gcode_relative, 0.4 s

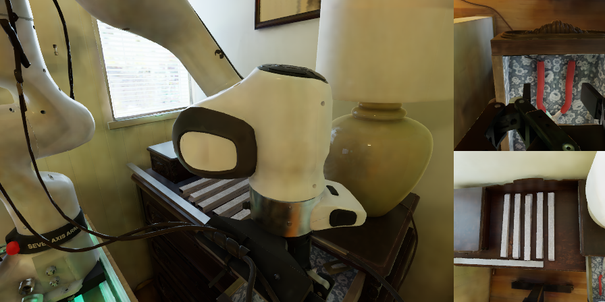R 232 -436 118, 6 -1 -100, -2 100 -1, 59. Camera 5 -563 463, 64 69 -35, 73 -68 -1

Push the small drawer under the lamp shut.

G91 G1 X-55.9 Y1.7 Z-61.7 A0.2 B-0.4 C-0.2 S11.8
